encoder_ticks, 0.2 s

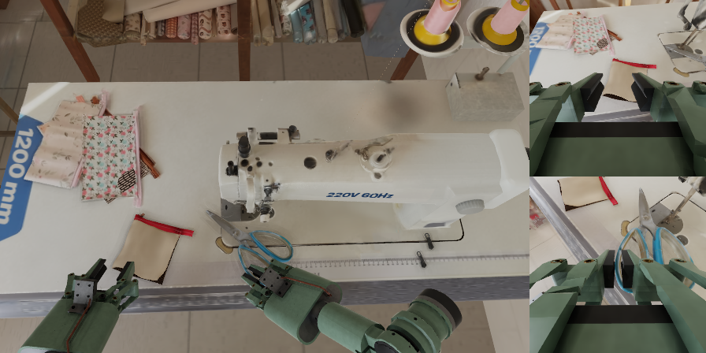R joints 160 -97 -81 -77 20 107 -19, 705 -26 46, 43 48 -76, 74 -67 0, 8. L joints 22 78 -53 -105 -24 108 -54, 727 220 91, 73 -13 -67, -16 -99 0, 38. Torso joints 321. Camera 586 -10 793, 40 -6 -92, -7 -100 4
3866,942,1122,1167,2271,3263,1836,8,2303,2934,1449,849,1775,3282,1430,38,321

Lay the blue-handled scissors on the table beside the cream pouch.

3867,939,1119,1170,2268,3257,1837,0,2307,2933,1447,849,1773,3278,1432,40,321
